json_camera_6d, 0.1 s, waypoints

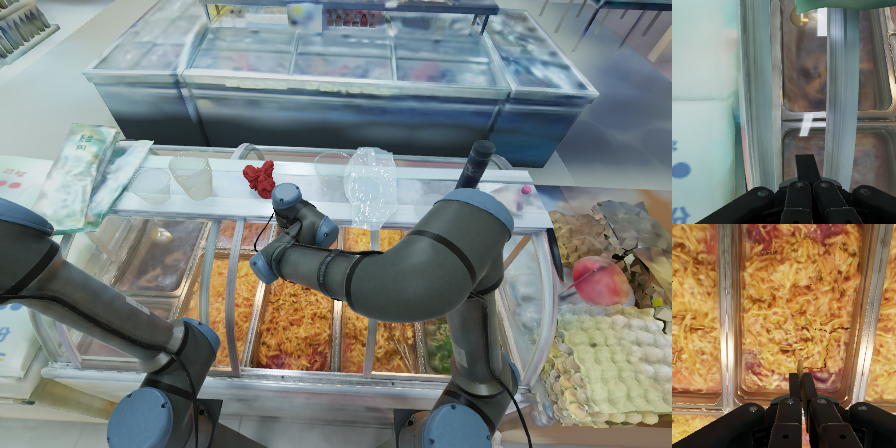R -130 116 1048, -2 62 79, -100 0 -2, 4. L -927 135 946, 0 20 98, 100 4 -1, 1. Camera 1406, 2 -62 -78
{"right": {"position": [-0.130, 0.116, 1.048], "rotation": [0.014, 0.786, -0.618, -1.000, 0.000, -0.023], "gripper": 0.004}, "left": {"position": [-0.927, 0.135, 0.946], "rotation": [0.044, -0.980, 0.195, 0.999, 0.043, -0.010], "gripper": 0.001}}

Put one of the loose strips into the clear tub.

{"right": {"position": [-0.119, 0.081, 1.010], "rotation": [0.013, 0.784, -0.620, -1.000, 0.001, -0.020], "gripper": 0.004}, "left": {"position": [-0.927, 0.136, 0.947], "rotation": [0.044, -0.980, 0.195, 0.999, 0.043, -0.009], "gripper": 0.000}}
